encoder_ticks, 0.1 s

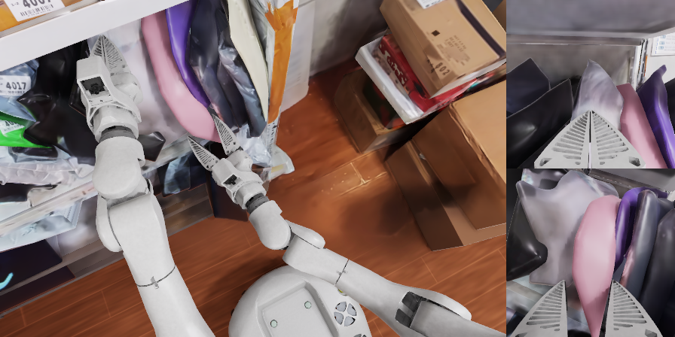R joints -40 5 -30 -70 -15 -7 -22, 733 32 88, 98 12 -15, 17 -92 34, 77. L joints 17 0 4 -89 -2 42 -4, 881 149 332, 97 -15 -19, -16 -99 0, 0. Base. Camera 339 86 900, 28 -14 -95, -45 -89 0
1592,2109,1702,1248,1878,1965,1794,77,2246,2052,2099,1034,2023,2530,1999,0,0,0,2048

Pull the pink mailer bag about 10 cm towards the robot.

1592,2109,1703,1248,1880,1965,1794,78,2247,2052,2101,1035,2025,2536,2001,0,0,0,2048
